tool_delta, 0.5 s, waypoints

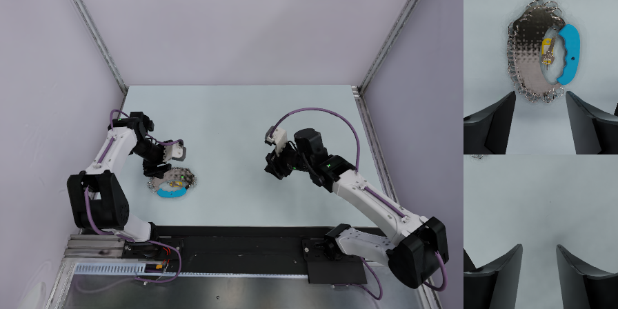R 116 764 415, -66 59 46, 56 -1 83, 41. L -263 821 435, 42 91 2, 1 2 -100, 60. Camera 939, -2 86 51, 100 2 0

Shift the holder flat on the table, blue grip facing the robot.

R500500500500500500501 L500509495496500500501
